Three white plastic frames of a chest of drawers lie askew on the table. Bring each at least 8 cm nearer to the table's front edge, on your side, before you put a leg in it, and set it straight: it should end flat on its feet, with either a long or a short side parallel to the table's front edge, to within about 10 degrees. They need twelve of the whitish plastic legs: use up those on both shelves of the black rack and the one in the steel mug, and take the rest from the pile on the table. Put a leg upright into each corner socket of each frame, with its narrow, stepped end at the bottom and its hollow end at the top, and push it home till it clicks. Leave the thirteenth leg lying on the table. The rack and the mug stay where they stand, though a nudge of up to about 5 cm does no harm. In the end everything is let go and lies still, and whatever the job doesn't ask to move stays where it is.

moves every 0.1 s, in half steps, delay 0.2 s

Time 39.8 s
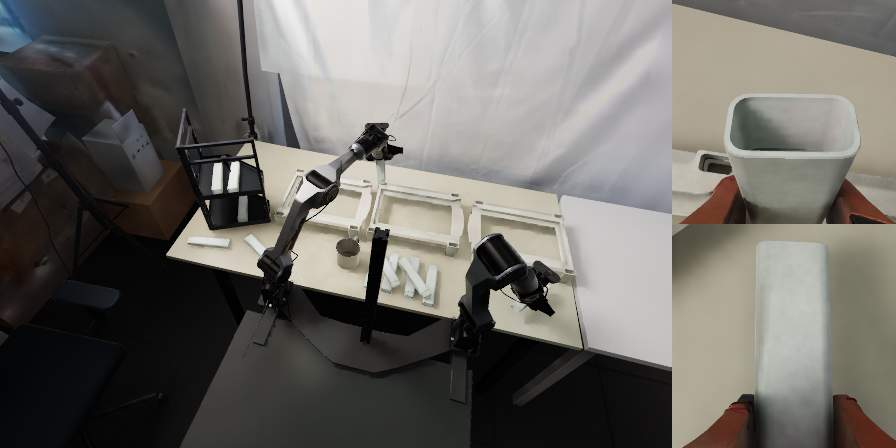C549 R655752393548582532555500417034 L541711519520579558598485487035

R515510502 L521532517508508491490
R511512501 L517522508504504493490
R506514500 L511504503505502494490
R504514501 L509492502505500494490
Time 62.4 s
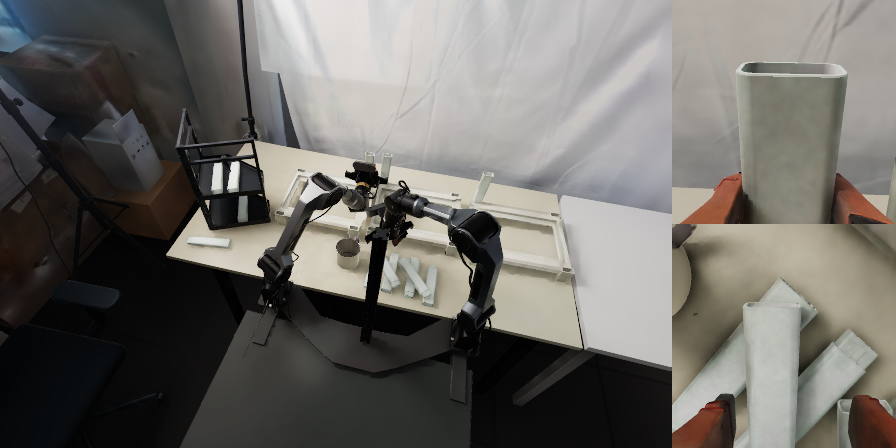C549 R542739433498600507592500539052 L532726526523503597597500477034

R505514482490502495500 L482630480465500516490
R506514484490502495500 L482630480465500516490
R506514486490502495500 L482630480466500518490
R506514486490502495500 L482630480466500518490
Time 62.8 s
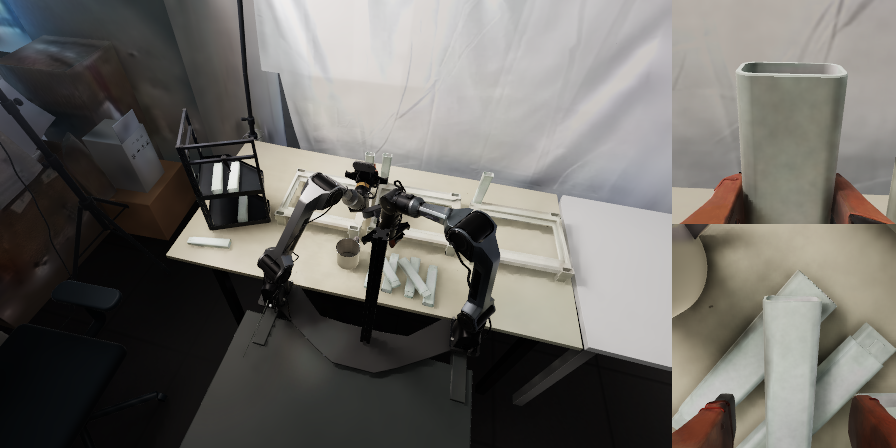C549 R540739432498600504592500539052 L532726526523503597597500477034

R505510488493500496500 L482632480466500518490
R504504493 L482630480465500516490
R501502496 L480632481465500516490
L480632481466500518490
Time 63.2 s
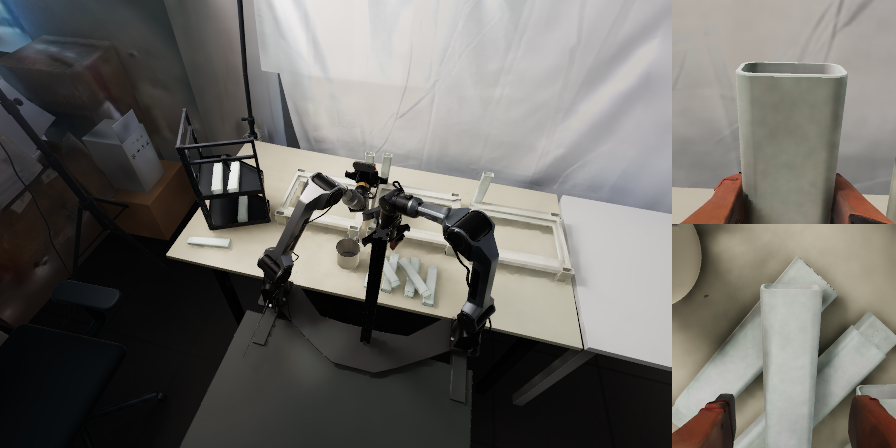C549 R540740431500600501592499539052 L532726526523503597597500477034

L482630480466500518490
L482630480465500516490
L482630480465500516490
R500512500 L482630480466500518490
R500524500 L480630481466500518490
R500548500 L482630480466500518490
R500568500 L482630480465500516490
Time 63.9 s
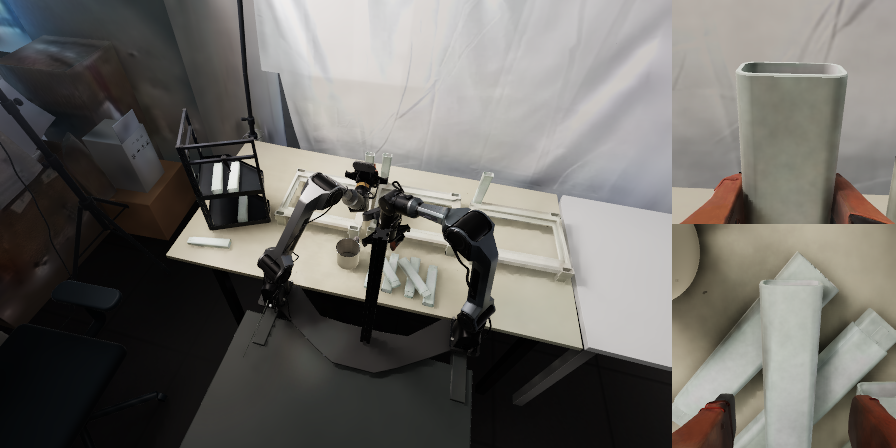C549 R541741430501600500592499539052 L532726526523503597597500477034

R500572500 L482630480465500516490
R499568502 L482630480466500518490
R499552502 L480630481466500518490
R497542503 L480630481466500518490
